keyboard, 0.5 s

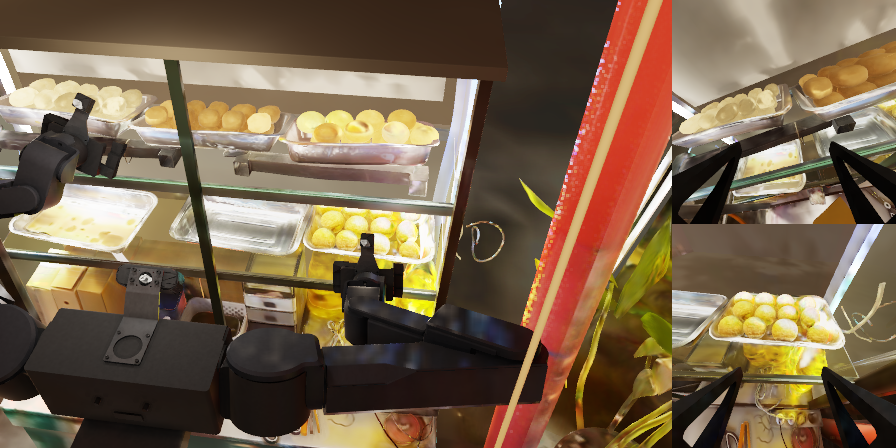R 68 949 876, 12 42 90, 99 -5 -11, 91. L -450 689 969, 14 36 92, 92 31 -26, 99. Camera 1036, 0 69 73, 100 0 0

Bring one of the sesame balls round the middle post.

R> d7 f16 w43 k9 e1 j3 x11
